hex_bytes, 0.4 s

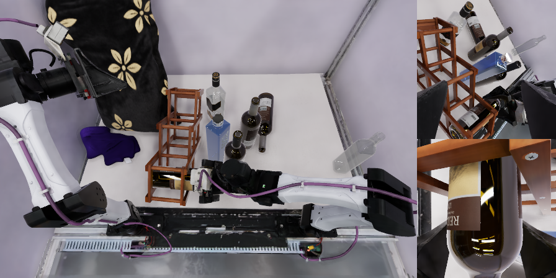R -47 708 241, -85 47 24, 7 -34 94, 74. L -246 401 389, 75 25 61, 61 -61 -50, 84. Camera 853, -3 87 49, 100 3 0

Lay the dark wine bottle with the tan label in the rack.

84B7FA89F8008008009A4800800800800800800000
